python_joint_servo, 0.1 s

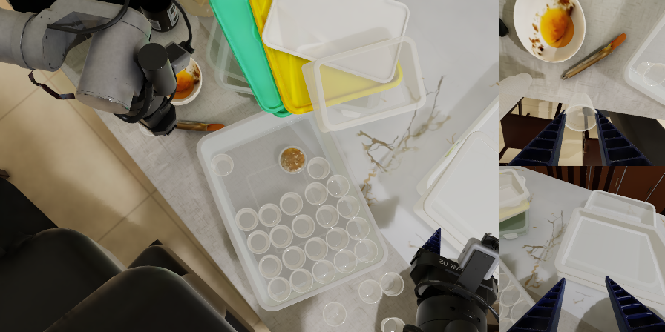R joints -6 -42 -4 -136 -37 73 -80, 430 -252 176, 76 21 -61, 33 -94 9, 55. L joints -31 78 -27 -134 79 93 26, 241 267 122, 0 0 -100, 8 -100 0, 40. Camera 204 -4 965, 11 10 -99, 68 -74 0
right.servo_j([-0.112, -0.731, -0.061, -2.375, -0.640, 1.283, -1.405])
right.gripper.move(0.055)
left.servo_j([-0.533, 1.356, -0.468, -2.341, 1.377, 1.631, 0.446])
left.gripper.move(0.040)

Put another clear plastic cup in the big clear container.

left.servo_j([-0.615, 1.345, -0.517, -2.331, 1.404, 1.643, 0.412])
left.gripper.move(0.038)
